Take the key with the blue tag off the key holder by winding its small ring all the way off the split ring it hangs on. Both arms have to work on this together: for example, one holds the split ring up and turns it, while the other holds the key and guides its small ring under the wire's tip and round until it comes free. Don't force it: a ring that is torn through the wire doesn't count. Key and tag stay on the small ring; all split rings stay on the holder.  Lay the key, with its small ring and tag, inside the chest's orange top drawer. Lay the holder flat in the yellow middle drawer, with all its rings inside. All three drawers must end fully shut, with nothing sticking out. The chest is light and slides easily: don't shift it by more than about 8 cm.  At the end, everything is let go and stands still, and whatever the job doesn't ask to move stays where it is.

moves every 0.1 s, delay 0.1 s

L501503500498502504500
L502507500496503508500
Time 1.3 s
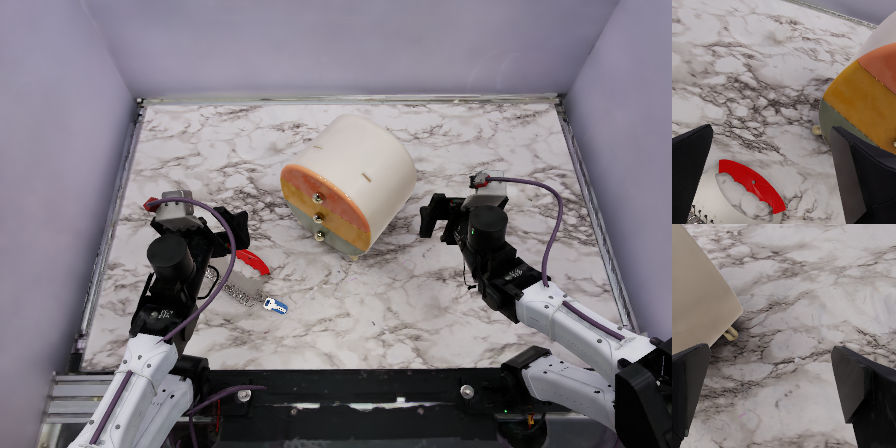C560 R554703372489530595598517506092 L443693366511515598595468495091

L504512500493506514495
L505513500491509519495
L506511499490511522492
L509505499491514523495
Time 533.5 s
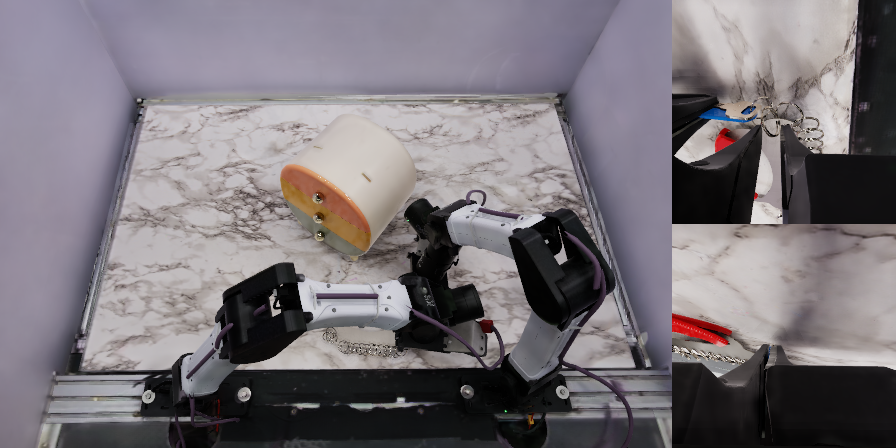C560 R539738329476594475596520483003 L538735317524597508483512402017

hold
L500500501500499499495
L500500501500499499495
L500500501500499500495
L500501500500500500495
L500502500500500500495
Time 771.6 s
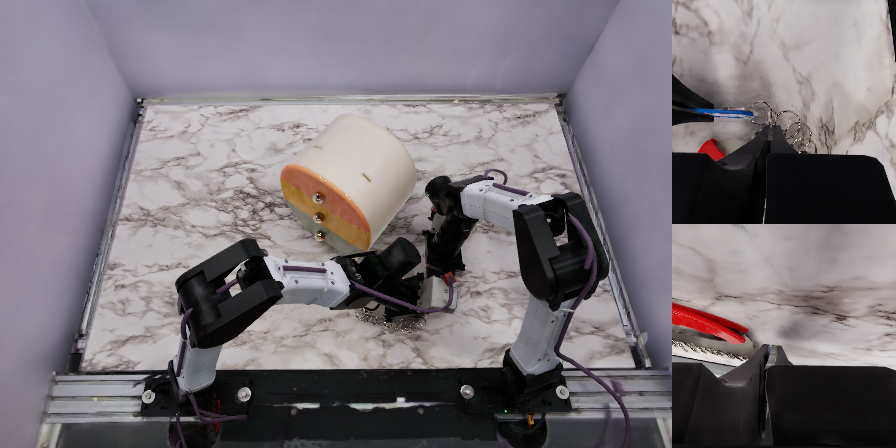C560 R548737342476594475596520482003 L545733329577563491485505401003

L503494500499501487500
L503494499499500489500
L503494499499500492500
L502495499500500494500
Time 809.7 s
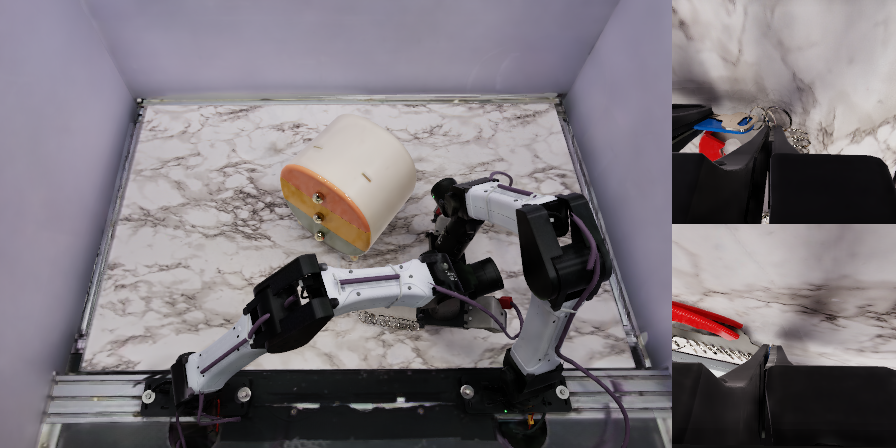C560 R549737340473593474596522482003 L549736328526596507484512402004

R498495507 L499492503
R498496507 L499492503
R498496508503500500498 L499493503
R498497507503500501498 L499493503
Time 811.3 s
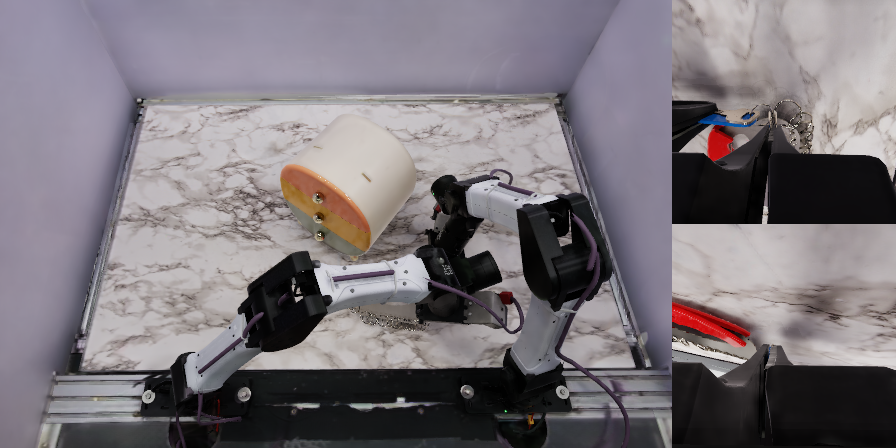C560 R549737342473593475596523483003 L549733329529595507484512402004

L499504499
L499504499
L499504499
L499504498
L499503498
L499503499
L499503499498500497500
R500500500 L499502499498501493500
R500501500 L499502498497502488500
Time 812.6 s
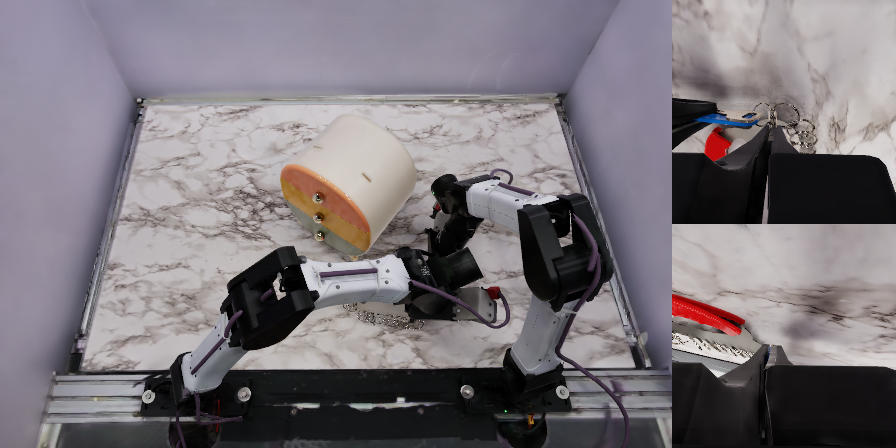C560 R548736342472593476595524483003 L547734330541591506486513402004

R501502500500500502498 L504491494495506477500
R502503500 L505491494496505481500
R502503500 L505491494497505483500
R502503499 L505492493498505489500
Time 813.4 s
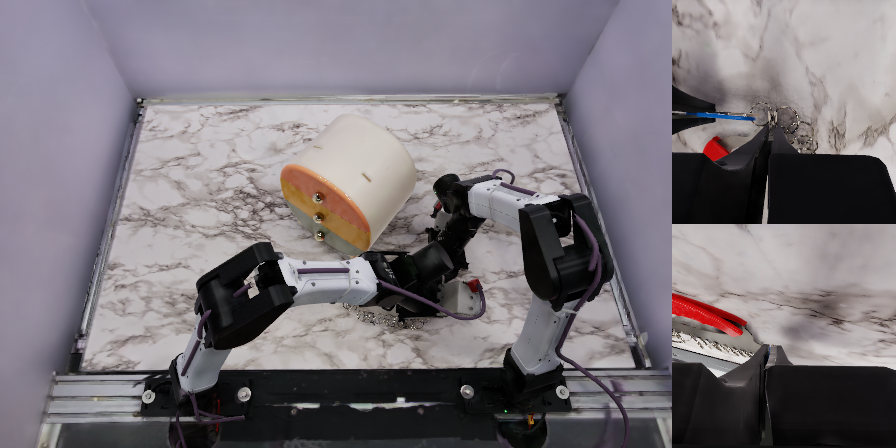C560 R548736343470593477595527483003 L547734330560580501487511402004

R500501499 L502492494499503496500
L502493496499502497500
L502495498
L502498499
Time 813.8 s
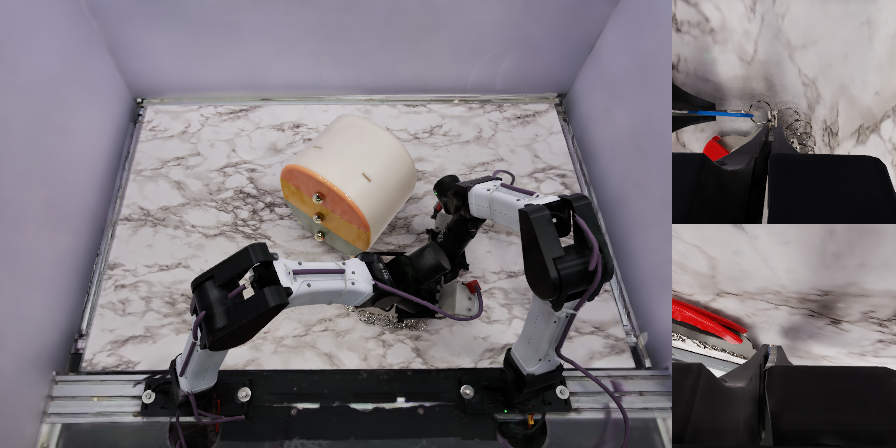C560 R549737342470592476595527484003 L547732329563578499485511402004

hold
hold
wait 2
L501499499499501495500
R500500500500500501498 L500499499499501491500
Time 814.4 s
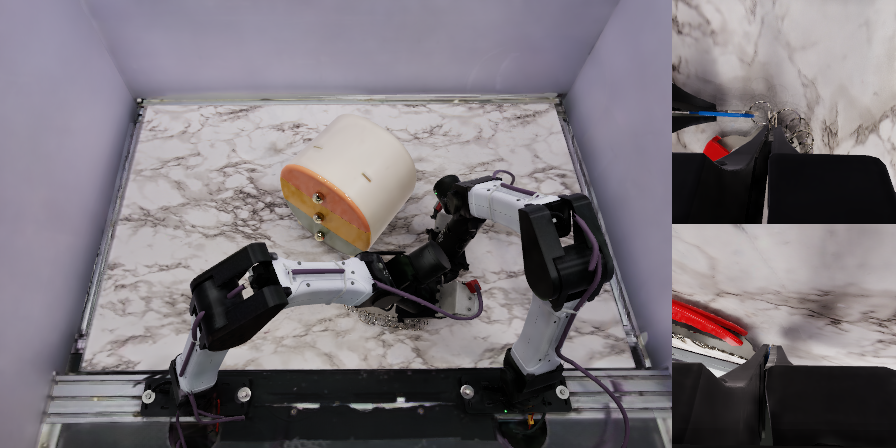C560 R549737342470592476595527484003 L547732329563577499485511402004

R500500500 L500499499497502486500
R499500500500500502498 L501497499496502483500
R500500500500500503498 L502497499495502482500
R500500500501500504498 L502497499495502481500
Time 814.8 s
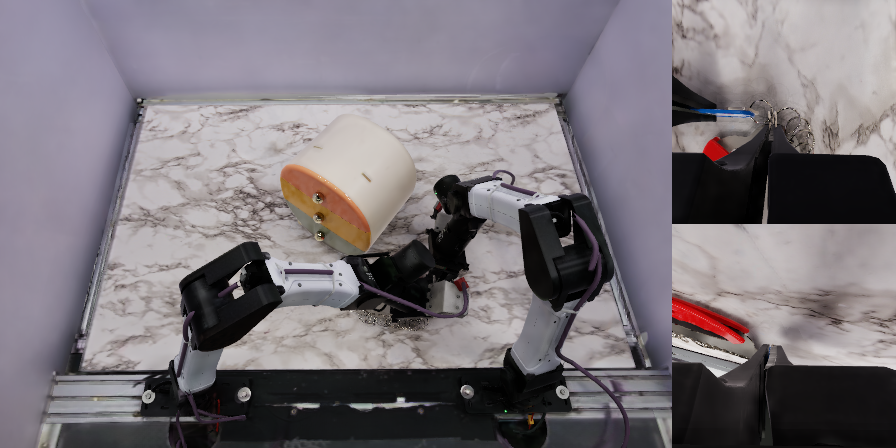C560 R548737342469592476595527483003 L546732329573569496484511402004

R500500500501500504498 L503496499495502480500
R500500500501499504498 L503496498494501480500
R499499500502499503498 L503495498494501479500
R499499500502498503498 L504495498493501479500
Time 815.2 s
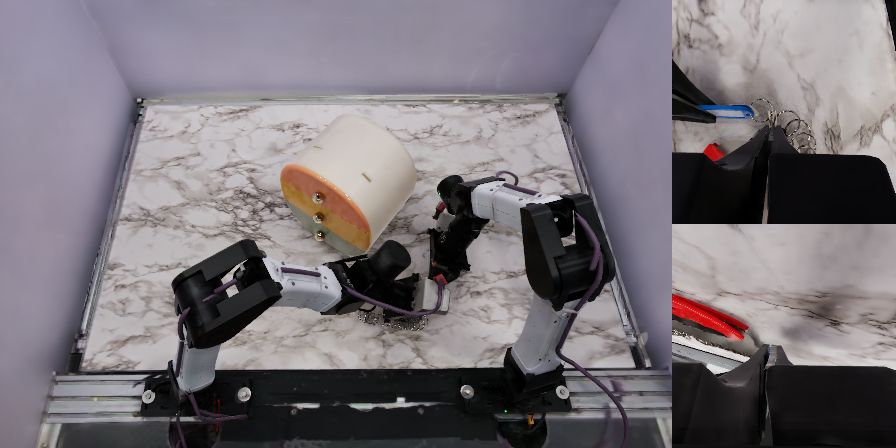C560 R549737342466591476594530482003 L545732329584554492484511402004

R500499500502498503498 L504495498494501482500
R500499501502498503498 L505497499494501486500
R500498502502499502498 L506501498495501491500
R499498501 L505504497496501495500
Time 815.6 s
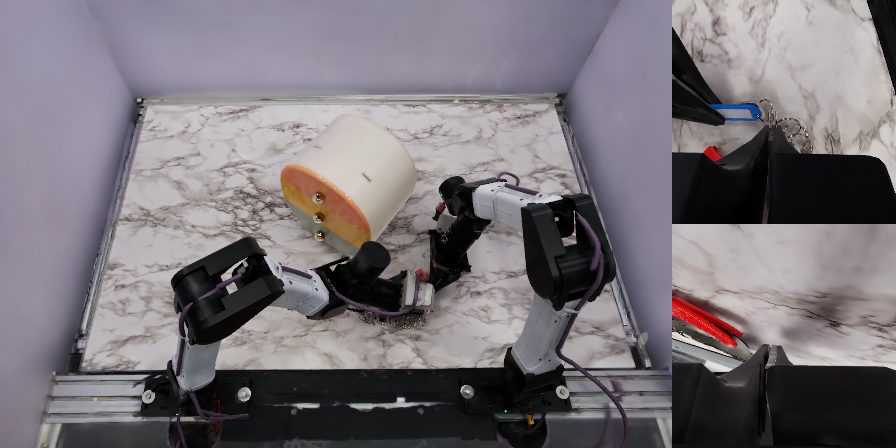C560 R549737342465590476593532483003 L545729330592539490485510402004

R498498501 L504504497497500497500
R498498501 L504504498497500498500
L503506498497500499500
L502506499
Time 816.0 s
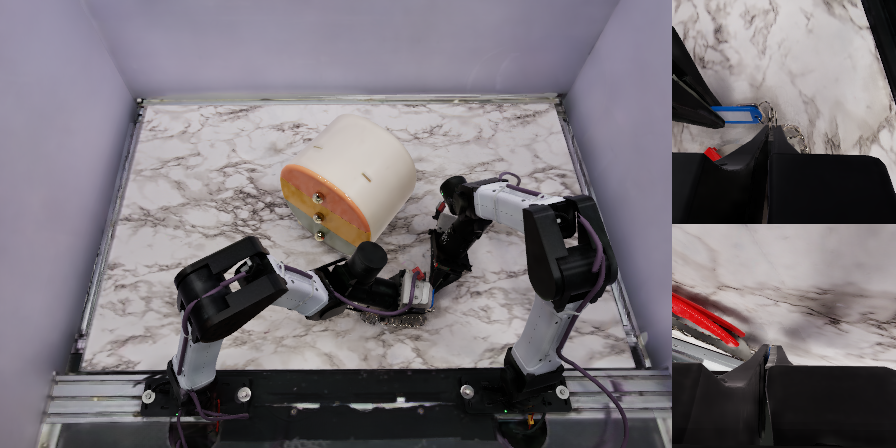C560 R549736342465591477593533484003 L545729330593536489485509402004

L501505500
L500503500
L500502500
hold
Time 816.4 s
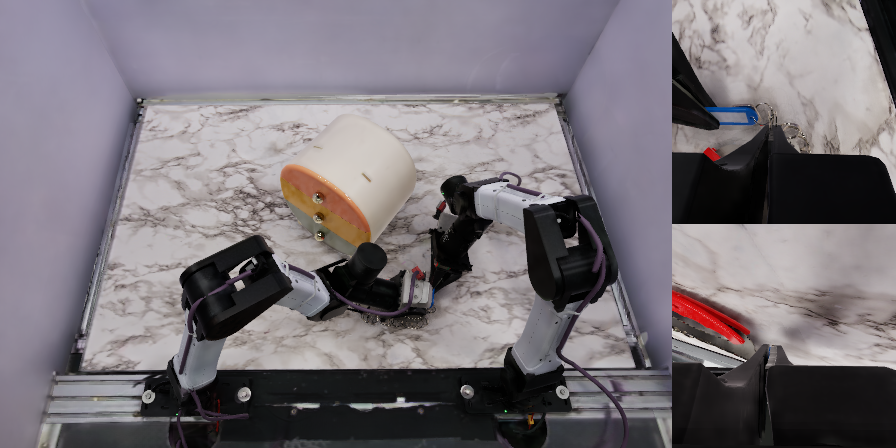C560 R549736342464591477593533484003 L546730330593535489485507401004

hold
hold
hold
hold
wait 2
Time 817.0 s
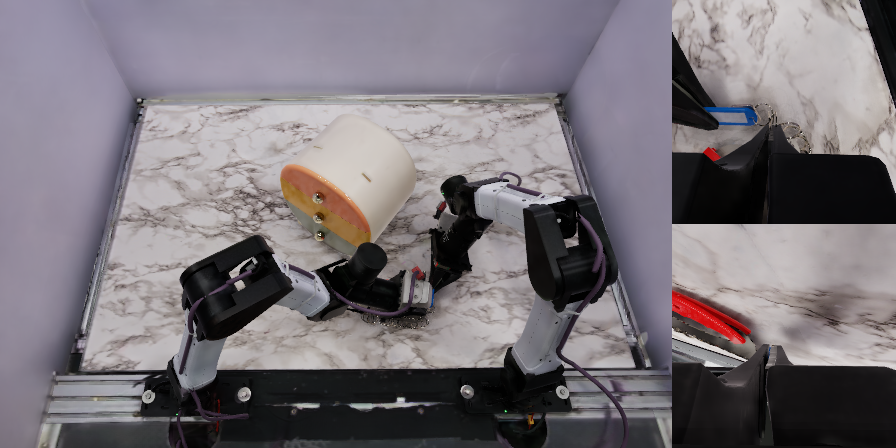C560 R549736342464591477593532483003 L546730329593535489485507401004

hold
hold
hold
hold
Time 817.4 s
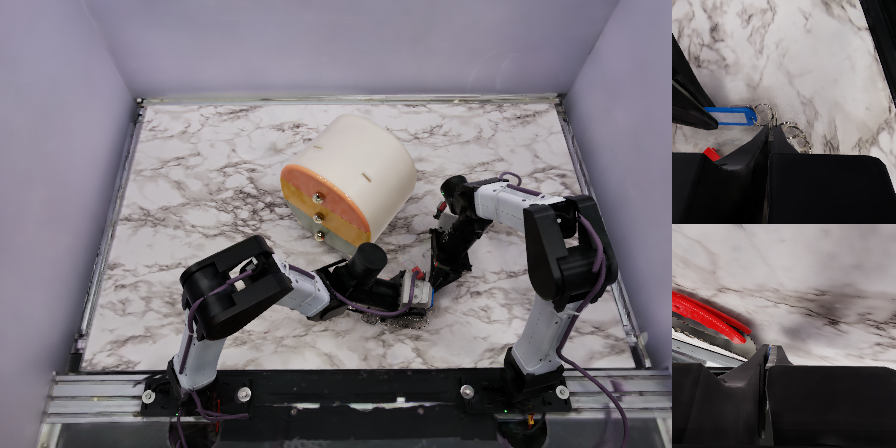C560 R549736342464591477593532483003 L546730329593535488485507401004

hold
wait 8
R500500500500500502497
R500500500500500504497 L500499501500500499500
R500500500501500506497 L500498500500500498500
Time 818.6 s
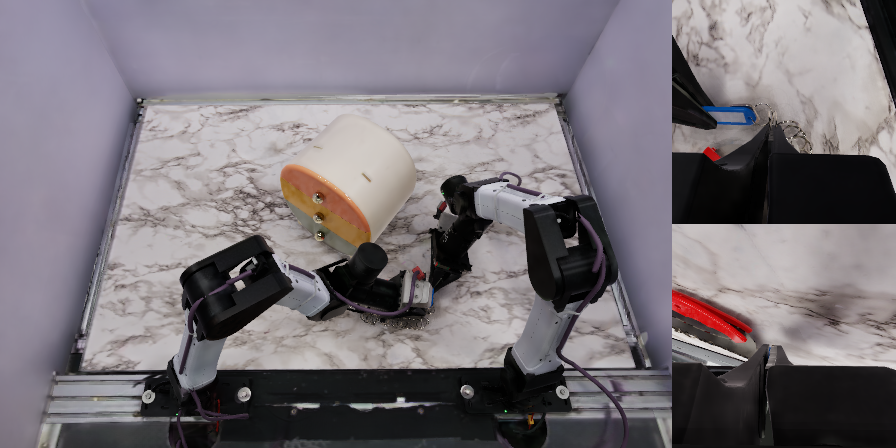C560 R549736342464591477593533483003 L546730329593535488485507401004

R501500500501500508497 L500497500500500497500
R500500500501500510497 L500496501500500495500
R500499500501500510498 L500495501500500495500
R500499500501500509498 L500495500500500494500
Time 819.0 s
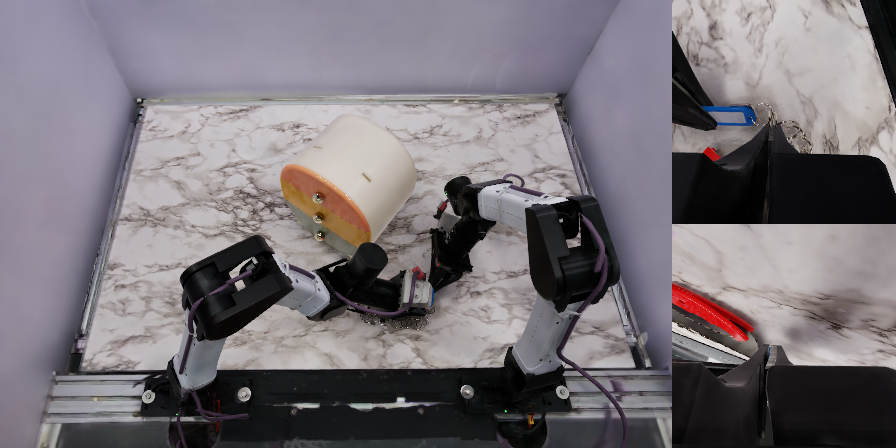C560 R549736342459588478591539484003 L546730329593535488485507401004

R499499500501500508497 L499495499500500495500
R500500500501500505497 L499496499499500495500
R499500500501500504497 L499497499499500496500
L498497500499500496500
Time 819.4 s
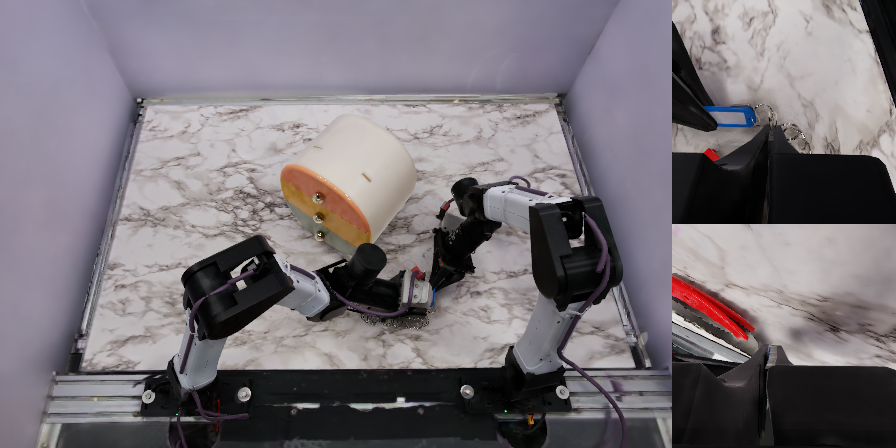C560 R549736343454586479588544484004 L546730330594534489486507401004

L498496499500501496500
L499496499500501497500
L500497498
L501497499
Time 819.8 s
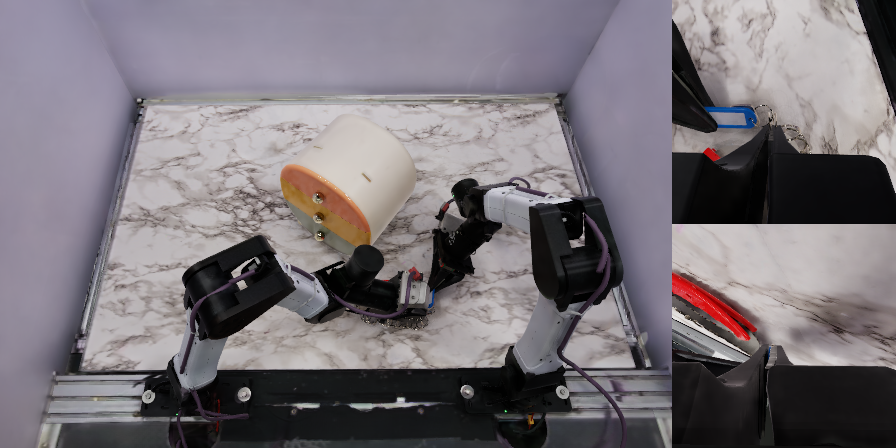C560 R549736342452585479588546484004 L546730329594532489486507401004

L501498499
hold
hold
hold
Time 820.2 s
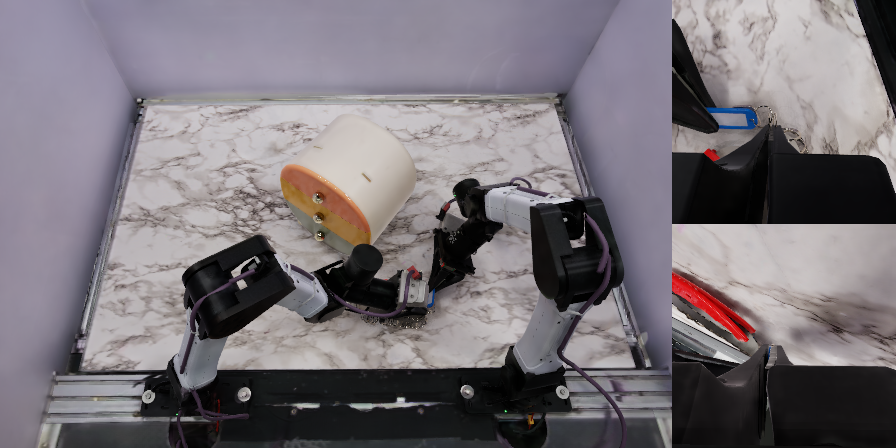C560 R549736342451585479587546484004 L546729329595530488485507401004

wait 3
R501501501
R502501502
R502500502
R502500503
R502500502
R501500502
R501500503
R501500503
R501500502
R501500502
R501500503
R501500502
R501500502
R501501502
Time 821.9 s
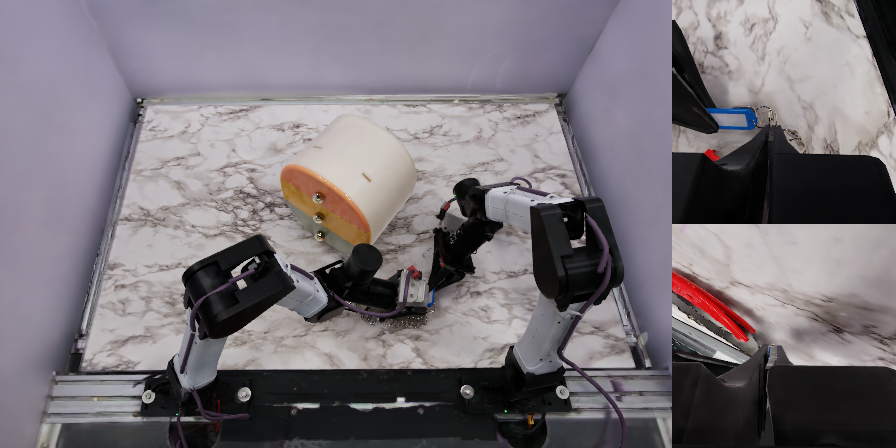C560 R549736343451585479587546484004 L546729330595530488486507401004

R501501502
R501502502
R501502501
R501502501
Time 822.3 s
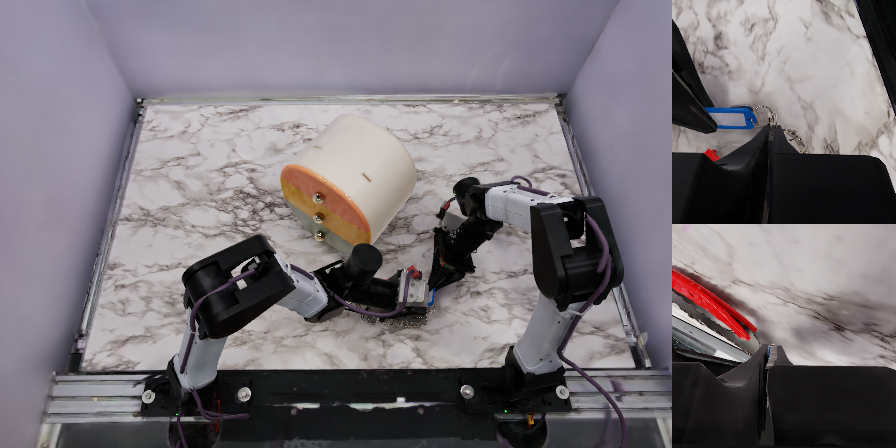C560 R549735343451585479587546484004 L546729330595530488486507401004

R501502501
R501502501
R501501502
R501501501
R501501502
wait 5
R500500501
R500500501501500502497 L499500500499500499500
R499500501501500504497
R498500501501500506497 L499499500499500497500
R498500500501500507497 L499498499499500496500
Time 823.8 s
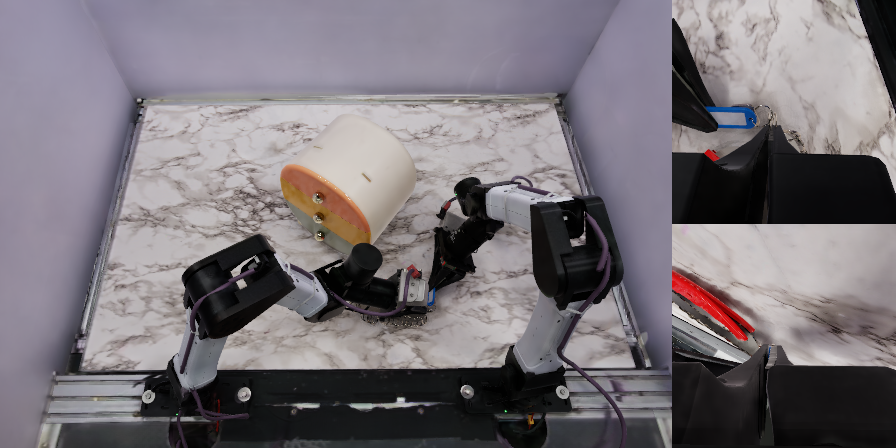C560 R549736343450584479586548484004 L546729330595530489486508401004

R497501498501499507497 L499498498499501496500
R496500497501499507497 L499498496498501496500
R496501496500499506497 L498499495498501496500
R496501494499500505497 L498499493498502497500
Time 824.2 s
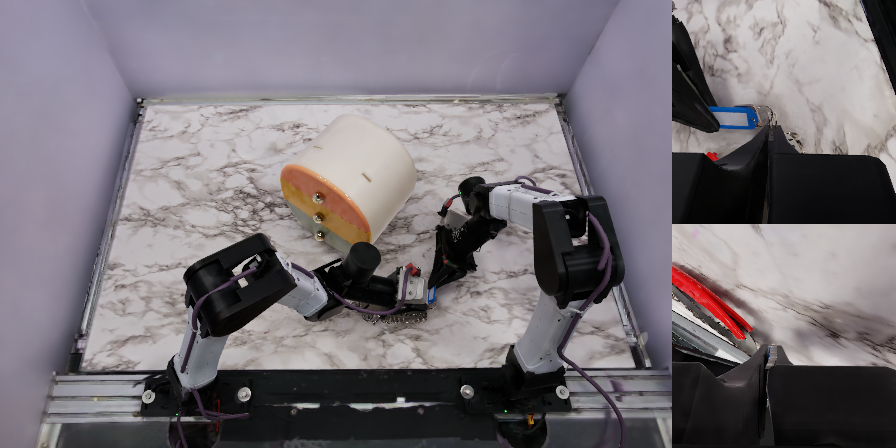C560 R549735344447582481585551485004 L546728331595528490487509401004

R496501494499500504497 L498499493498502498500
R496501493498500504497 L498499493498502498500
R496501493498500504497 L498499493498502498500
R497501494498500503497 L498499494498502499500
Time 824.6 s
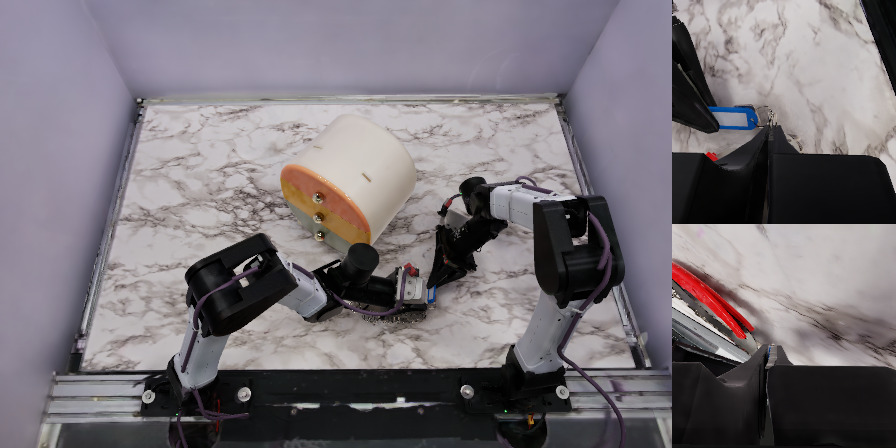C560 R549735344445581481583553486004 L546728331596527490487509401004

R498501495 L499499495
R499501497 L500499497
L500499498
hold
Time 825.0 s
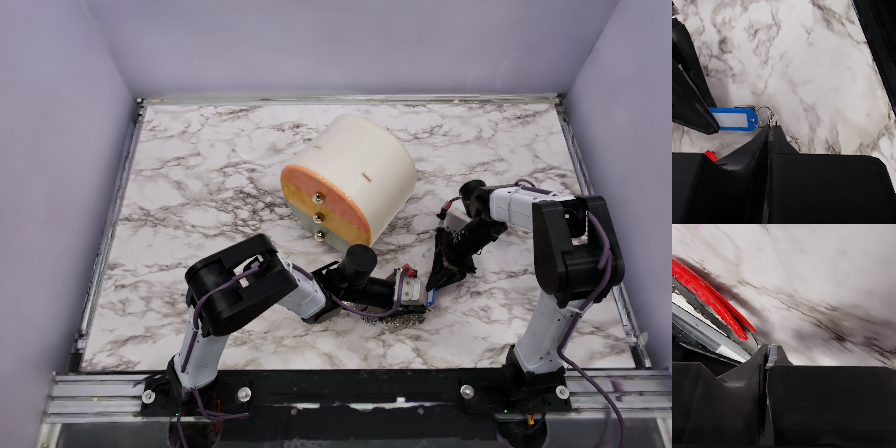C560 R549736343443580480582555485004 L545728330596526489486507401004

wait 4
R499500500500501501497
hold
R499500500501501503497 L501498500
R498499500501500504497
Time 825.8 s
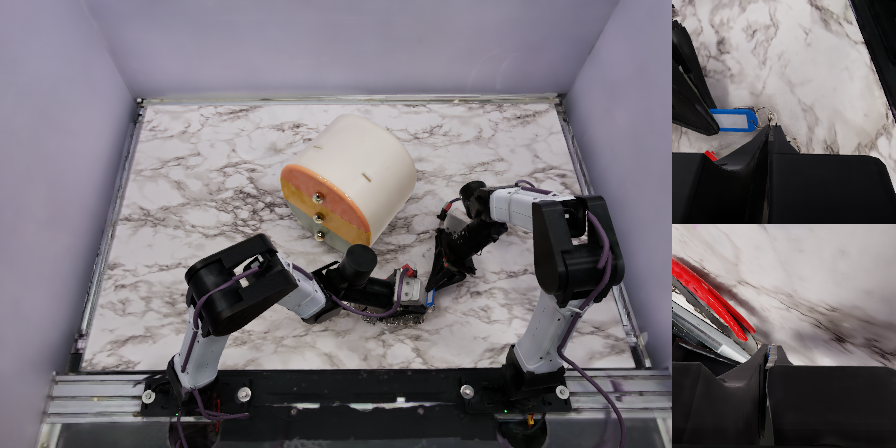C560 R548736343443579480582555485004 L545728330596526488486507401004

R498499499501500504497 L501498500
R497499499501499505497 L501497500
R497499499501500504497 L501497500
R497498499501500504497 L501497500
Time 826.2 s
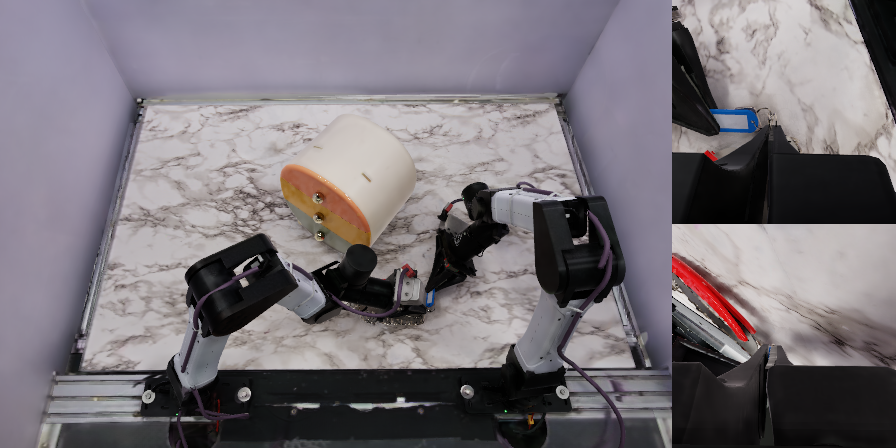C560 R548736343440578481580558485004 L545728330596526488486507401004

R498498499501500503497 L501497500
R498498499 L501496501
R498497500 L501496501
R499497500 L501496501
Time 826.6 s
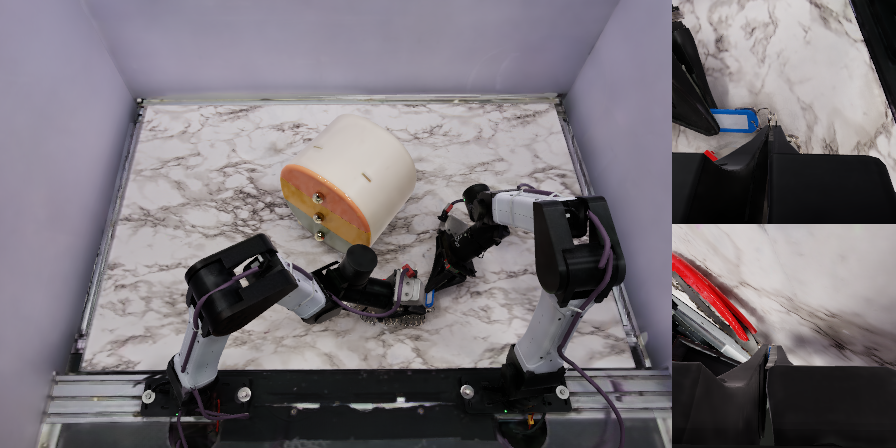C560 R548737343439577482579560485004 L545729330596526488486506401004

R499497500 L501496501
R499498500 L501496501
R499498499 L501496501
L501497501
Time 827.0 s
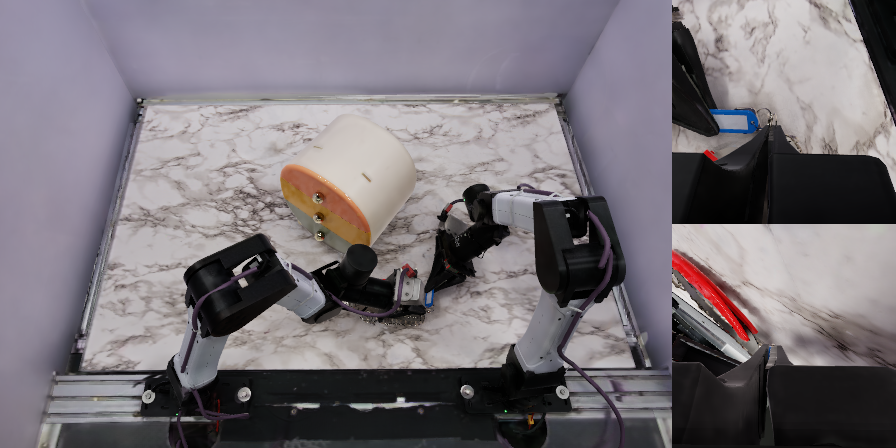C560 R548736343438576482578560486004 L545728330596527488486506401004

L502497501
L501498501
L501498501
L501498501
L501498501
L501498501
L501498501
L501498501
L501498501
hold
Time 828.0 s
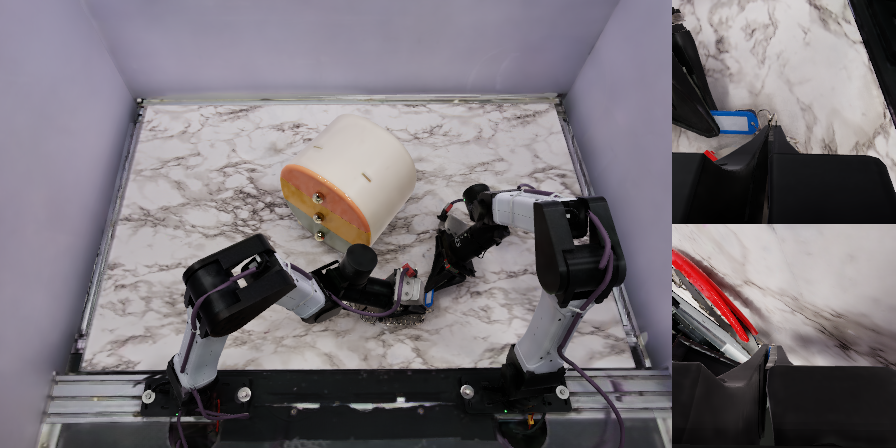C560 R548736343438576482578561486004 L545728330596526488486506401004

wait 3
R501499500499500501497 L501498501500500497500
R500498500 L501497501500500495500
R500496500500500503497 L501496501499500492500
R499495500500500505497 L500496500498500491500
R499494501501499506497 L498498500498501489500
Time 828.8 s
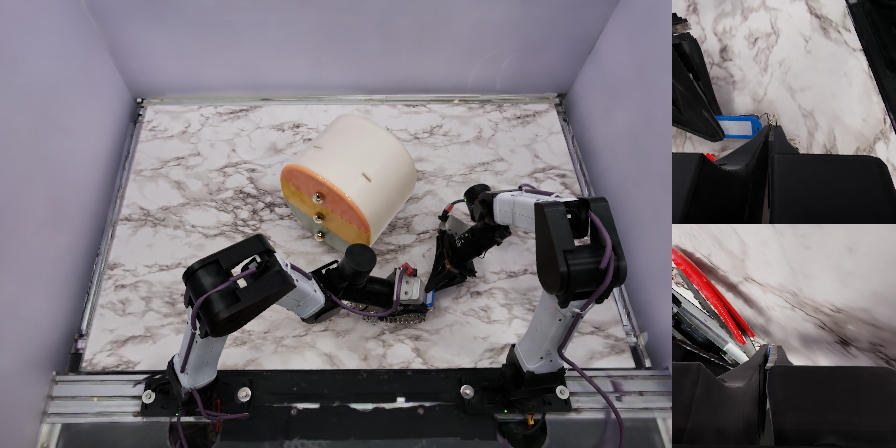C560 R548735342437575482578561485004 L546726330597523488486508401004

R498494501501499506497 L497499500497501489500
R498494501502499506497 L497499501497501488500
R497494501502499507497 L496499501497501489500
R497494501502499506497 L496499501497500490500
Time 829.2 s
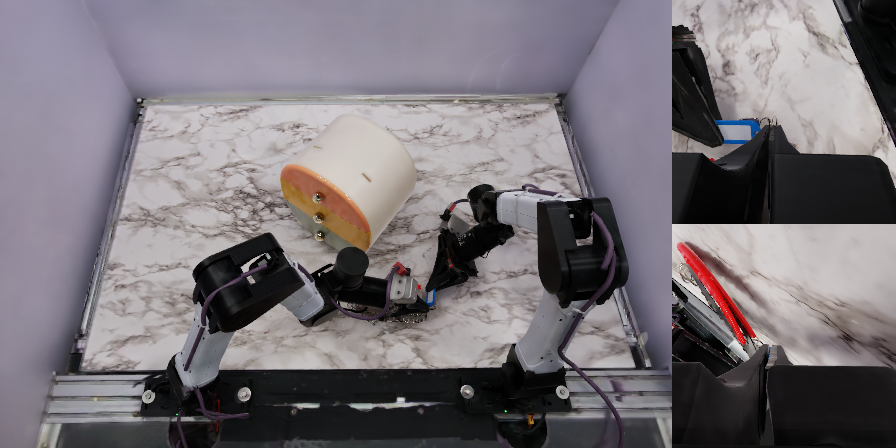C560 R548734342434573482575564485004 L546725330598513487486508401004

R497494500501499506497 L496499500497500492500
R497496500501499504497 L496501500498500495500
R497497501501499504497 L496502500498500496500
R497498501501499503497 L496504501
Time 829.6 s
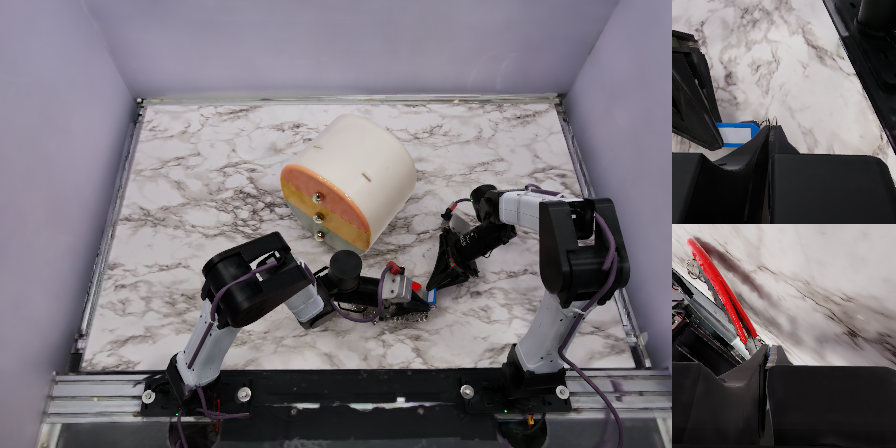C560 R548733342432571483573567485004 L546723330599507486485508401004

R498499502501499502497 L496505501
R498499502 L496506501
R499500502 L496506501
R499500502 L497506501
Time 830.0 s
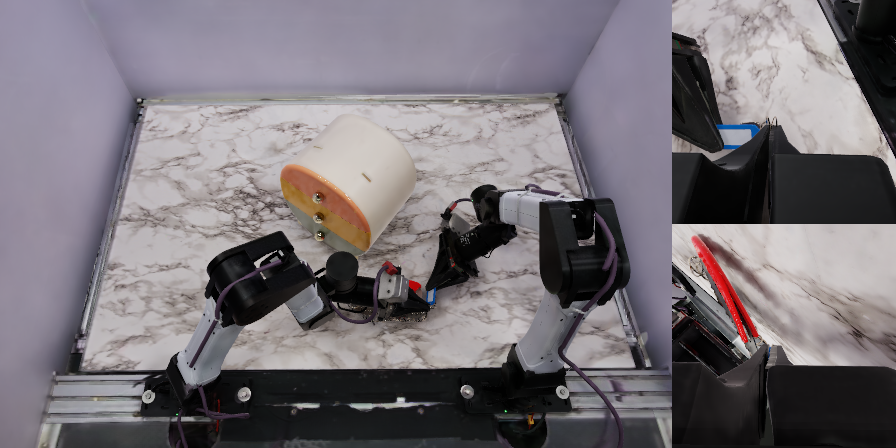C560 R548733342430570483572568485004 L546723330599503485485508401004

R500501502 L498507501498499503500
R500501502 L498507501499499503500
R501501502 L499507501499499503500
R501501502 L499507501499499503500
R501501502 L499506501499499503500
R501501502 L499506501499499503500
R501501502 L499506501
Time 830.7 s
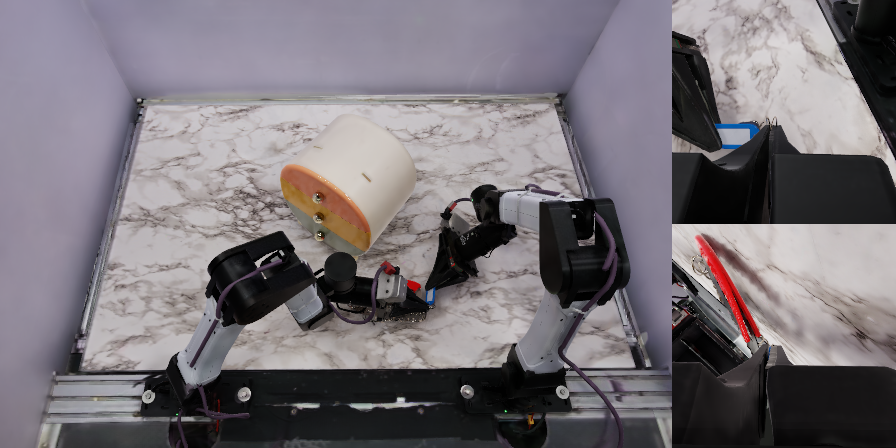C560 R548732342430569483571569485004 L545723330599503485485508401004

L499505501
L499503501
L500502501
L500502501
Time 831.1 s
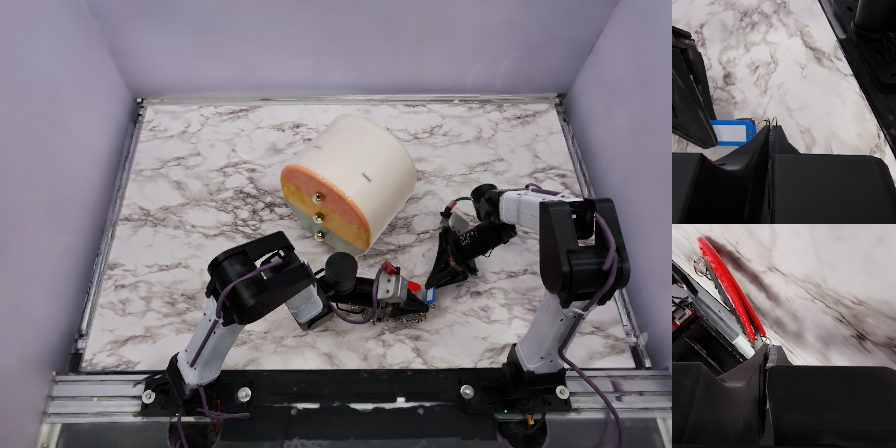C560 R548732343430569483571569486004 L545724330599504486485507401004

hold
R501501499
R501501498
R501501498
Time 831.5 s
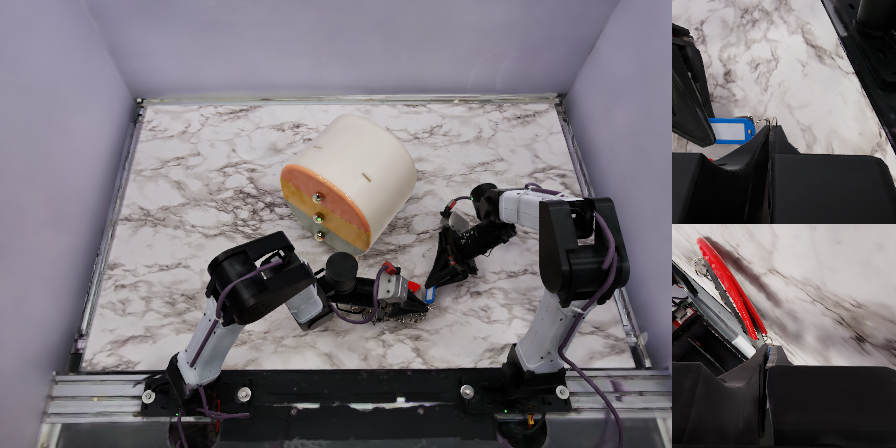C560 R548732343430569483571569486003 L545724330599505486486507401004

R501501498
R501501498
R501501498
R501501498
R501501498
R501501498
R501501498
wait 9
R499501499
R498501499
R498501500
R497500499
R497500499
R496500500
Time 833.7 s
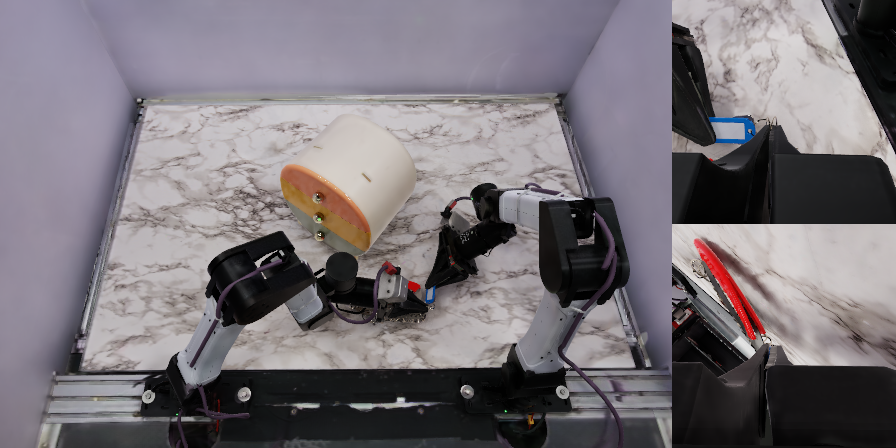C560 R548733343430570483572568485003 L545724330599505486486506401004

R496500500
R496500500
R496500500
R496500500
R496500500
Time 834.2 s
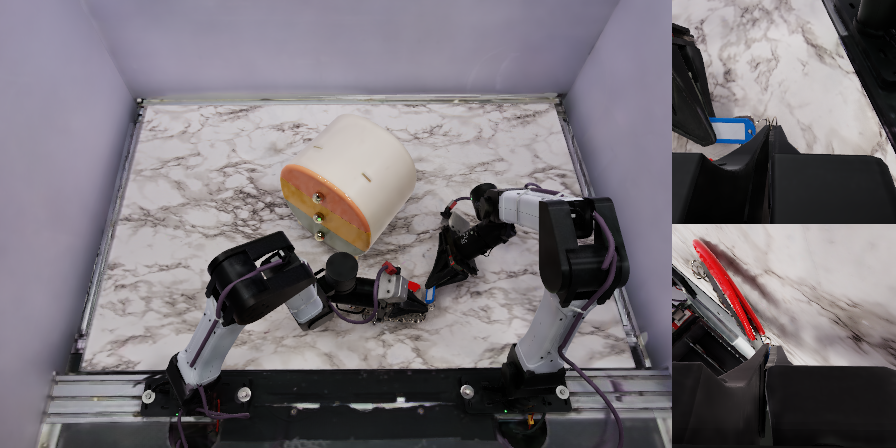C560 R548733343431570483572568485003 L545724330599505486486506401004

R497499500
R498499500
R498498500
R498498500
R498498500
R498498500
R498498500
R498498500
R499499500
R499499500
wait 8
R500500499500500499498 L500500500500500501500
R500500499499500496498 L500501500500500502500
R501501499499500492498 L500504500501500504500
R502502499498500488498 L501505500501500506500
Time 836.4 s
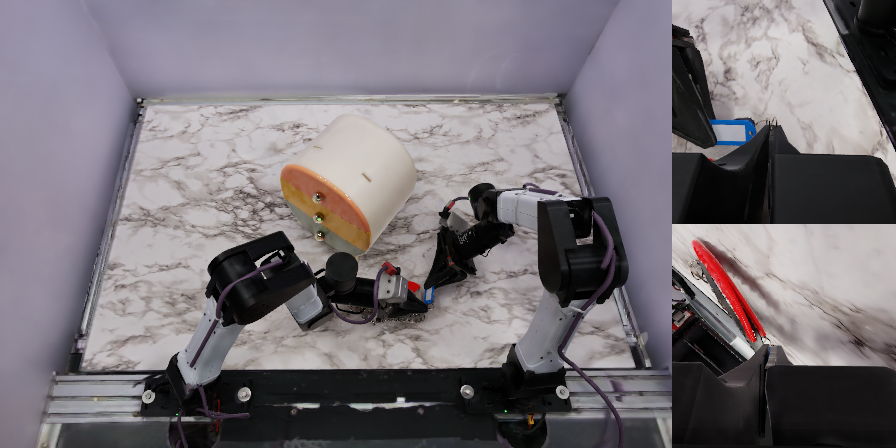C560 R547733343431571483573567486003 L545725330599506486486507401004

R504503498498500485498 L501506500501500507500
R506502499498501483498 L502506500501499508500
R507501500498501482498 L502506501501499508500
R508499502499501481498 L502507503501498508500
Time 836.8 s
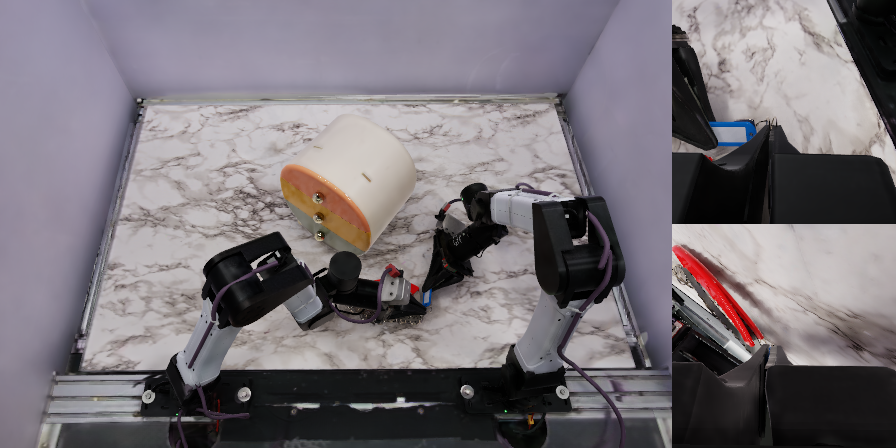C560 R546735342438576481578560485003 L545726329598511485485507401004

R509498503499501481498 L503507504501498508500
R511497503499501481498 L503507504501498508500
R511496502499501483498 L502506504501498508500
R510495502499500485498 L502506503500498507500
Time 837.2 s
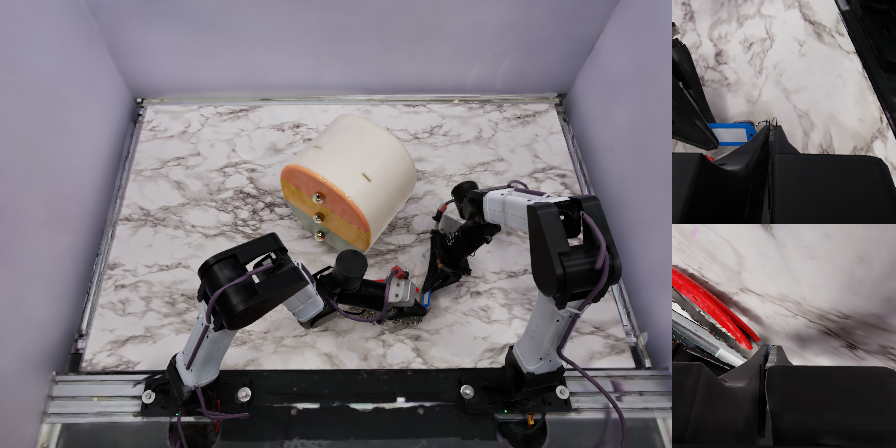C560 R547737342447582479585550484003 L545728329598517486484507401004

R509494501500500488498 L501505503500498506500
R509494501500500490498 L501505503500498504500
R509494501500500492498 L500505502499498504500
R508493501500500493498 L500504502499498503500
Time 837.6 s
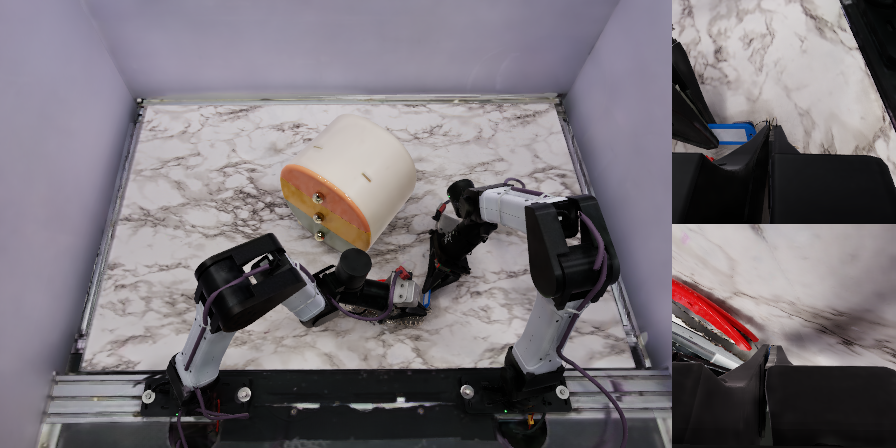C560 R547737342452585479588545483003 L546728329597519486484508402004

R508493501500500493498 L500504502499498503500
R507493500500499494498 L499504502
R506494499500499495498 L498505501
R505496498500499497498 L497506500
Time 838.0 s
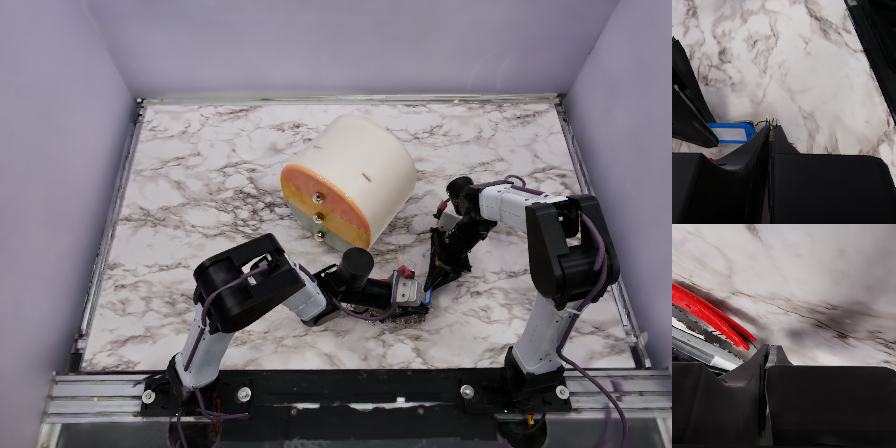C560 R548736343456587479589541483003 L546728330597520488486508401004

R504498497 L496507499
R503499497 L496508499498500503500
R502500497 L496508499498500503500
R502500497 L496508499498500503500
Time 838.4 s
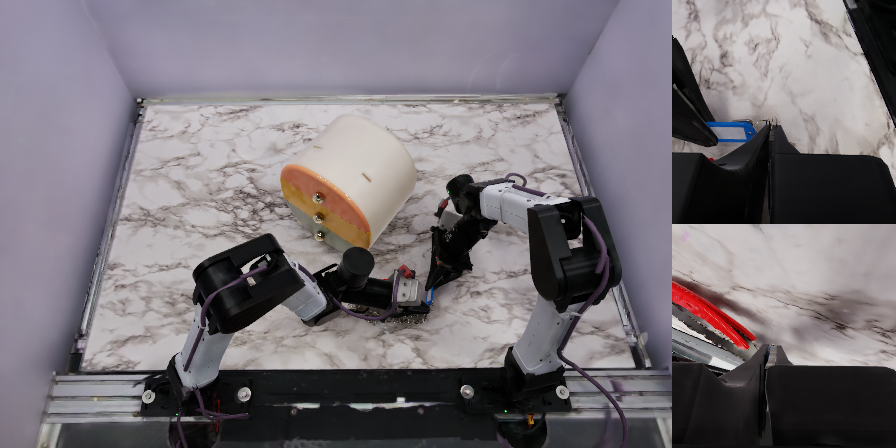C560 R548736343458588479590540483003 L547727330597520488486508401004

R501500498 L497506500
hold
R499502502 L500496502502500497500
R499503503 L501496501502500497500
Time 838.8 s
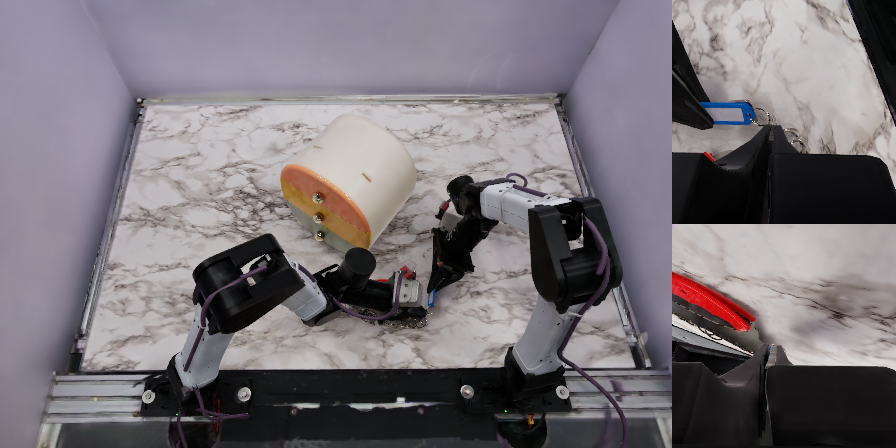C560 R549735342458588477591538483003 L546730329596524487485505401004

R499503503 L501496500502500497500
R499503503 L502496500501500497500
R499502503 L502496501
R499503503 L502497502
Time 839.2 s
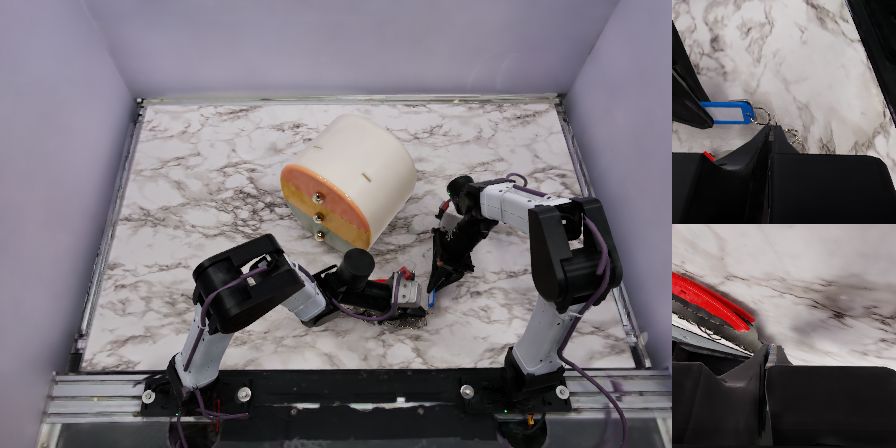C560 R549735342458588477591539483003 L545730329596523487485506401004

R500503503 L502497501
R500502502 L502498501
hold
hold
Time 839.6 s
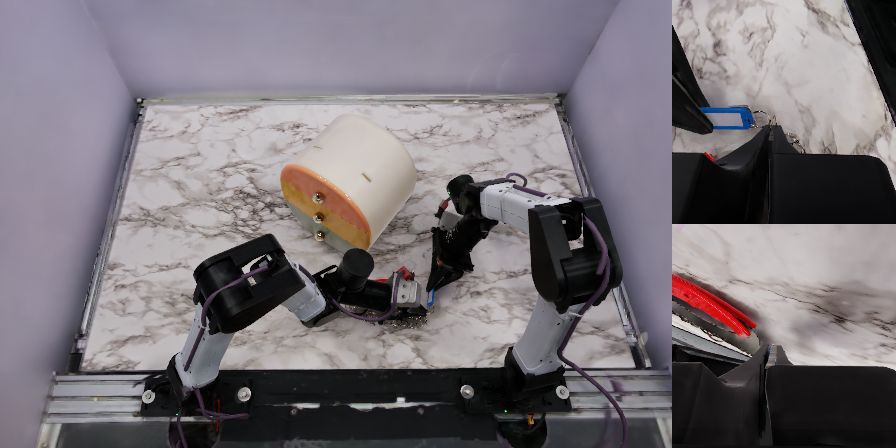C560 R549735342458588478590540484003 L546729329597522487486507401004

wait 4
R500502499499500498498 L500501500
R500503499499501496498 L500502500500500501500
R500503499499501494498 L501504500
R501504499498501492498 L500506500500500503500
R501505499498500490498 L500507500500500503500
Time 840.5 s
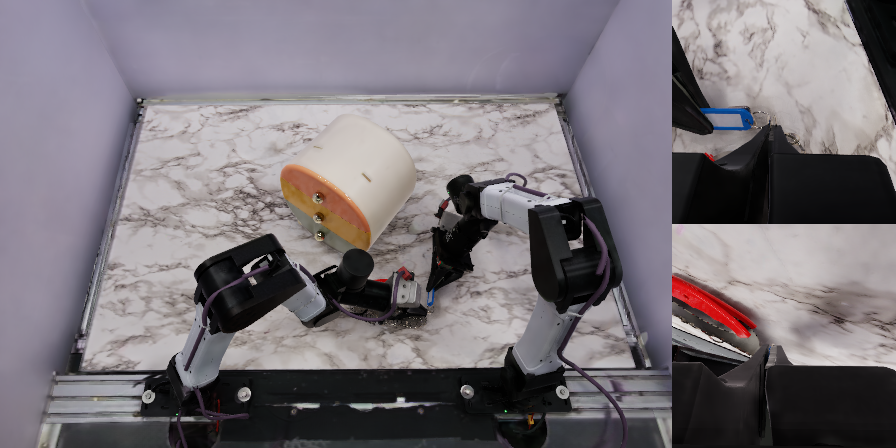C560 R549735343459589479591539484003 L546729329597522487486507401004

R501505500498500489498 L500508501501500504500
R502505500498501488498 L501509501501500504500
R502504499498501488498 L501509502501500505500
R503502499498501489498 L501509502501500504500
